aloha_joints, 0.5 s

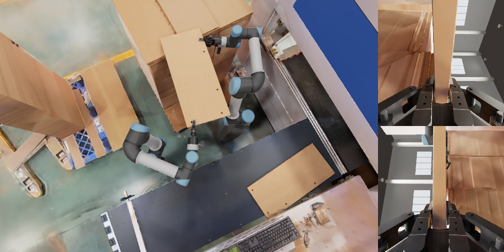R joints -265 -101 100 0 -19 -90, -83 -27 487, -88 47 0, 0 0 -100, 18. L joints -262 -72 69 4 8 89, -658 300 482, -49 -87 -1, -1 0 100, 17. Camera 196 -194 1941, -18 8 -98, 42 91 0
[-4.576, -1.249, 1.203, 0.073, 0.136, 1.548, 0.20, -4.632, -1.767, 1.749, 0.009, -0.335, -1.564, 0.21]

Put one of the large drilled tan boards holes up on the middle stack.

[-4.579, -1.254, 1.203, 0.075, 0.151, 1.551, 0.67, -4.631, -1.767, 1.749, 0.008, -0.335, -1.563, 0.00]
